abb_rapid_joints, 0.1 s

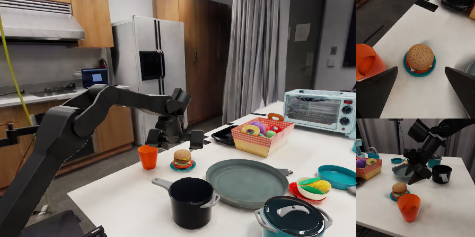R joints 18 135 117 -35 -12 -16, 557 225 97, 49 39 -78, 62 -78 0, 81. Camera 128 -326 403, 59 76 -27, 78 -63 -4
MoveAbsJ [18.5,134.9,117.1,-35.1,-12.4,-16.0], vmax, fine, tool0;
g_MoveTo 81.5;

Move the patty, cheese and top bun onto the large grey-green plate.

MoveAbsJ [18.9,137.7,119.2,-34.3,-11.9,-15.4], vmax, fine, tool0;
g_MoveTo 81.9;
